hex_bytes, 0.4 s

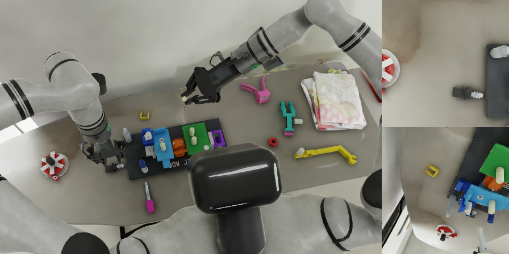R -6 626 416, -75 63 -19, 46 29 -84, 12. L -193 737 308, 0 100 -1, 97 0 22, 29. Camera 870, 0 88 48, 100 0 0

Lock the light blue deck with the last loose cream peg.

89281C948865728916FFF800800800800800800870
